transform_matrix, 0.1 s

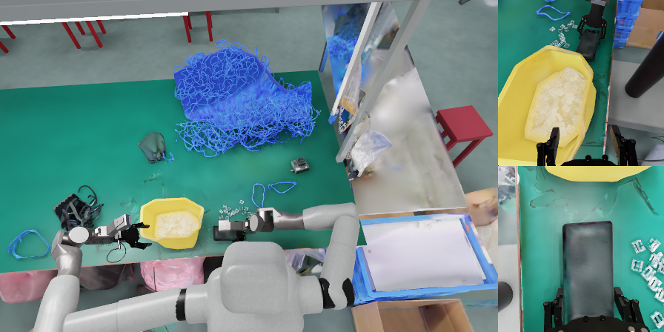R 325 59 23, 13 46 -88, 99 -7 11, 66. L 287 409 201, 16 -72 -67, -98 -22 1, 70. Camera -81 15 1359, 50 -3 -87, -7 -100 0
right matrix: 0.013 0.991 0.132 0.325 0.886 -0.073 0.459 0.059 0.464 0.111 -0.879 0.023; gripper: 0.066
left matrix: 0.149 -0.976 0.157 0.287 -0.655 -0.217 -0.724 0.409 0.741 0.005 -0.672 0.201; gripper: 0.070

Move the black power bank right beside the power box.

right matrix: 0.013 0.991 0.132 0.325 0.886 -0.073 0.459 0.059 0.464 0.111 -0.879 0.028; gripper: 0.025
